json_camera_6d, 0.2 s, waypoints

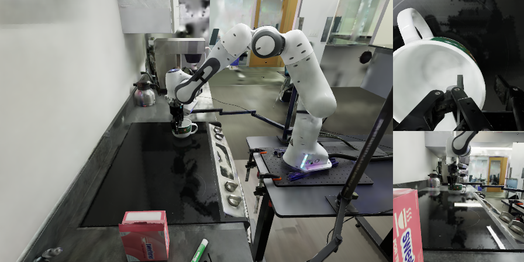R -105 -5 1207, 3 85 53, -30 51 -80, 42. Camera 670, 0 -87 -50
{"arm": {"position": [-0.105, -0.005, 1.207], "rotation": [0.953, 0.135, -0.270, -0.301, 0.512, -0.804], "gripper": 0.042}}

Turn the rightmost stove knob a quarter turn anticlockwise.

{"arm": {"position": [-0.104, -0.034, 1.189], "rotation": [0.951, 0.142, -0.273, -0.307, 0.504, -0.807], "gripper": 0.042}}
